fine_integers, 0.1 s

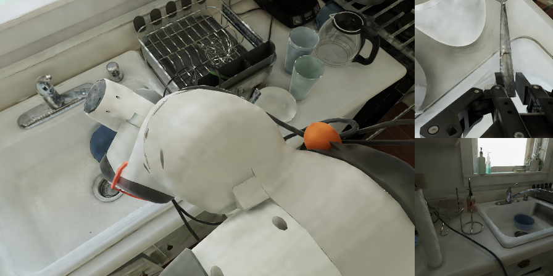R 350 -224 71, -32 -40 -86, -57 81 -16, 18. Camera 106 34 816, 28 -36 -89, -78 -63 0
34999,-22373,7136,7509,-25601,4224,1791

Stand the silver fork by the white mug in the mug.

35631,-20783,15296,7122,-26889,3754,0
